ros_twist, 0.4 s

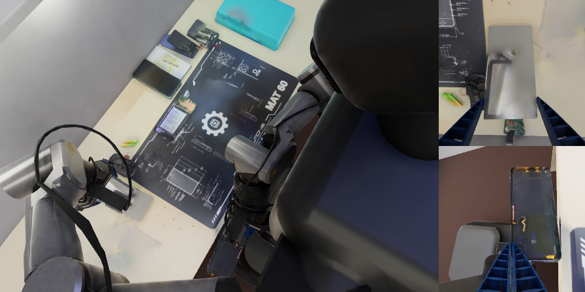R 49 161 55, -33 50 -80, 94 13 -31, 2. L 454 273 93, -4 -1 -100, -7 100 -1, 79. Camera 129 186 855, 15 -24 -96, -84 -54 0

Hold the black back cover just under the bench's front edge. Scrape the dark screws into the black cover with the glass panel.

right_twist: {linear: {x: -0.013, y: 0.001, z: -0.100}, angular: {x: 0.00, y: 0.00, z: -0.01}}
right_gripper: {position: 0.000}
left_twist: {linear: {x: 0.000, y: 0.000, z: 0.000}, angular: {x: 0.00, y: 0.00, z: 0.00}}
left_gripper: {position: 0.038}
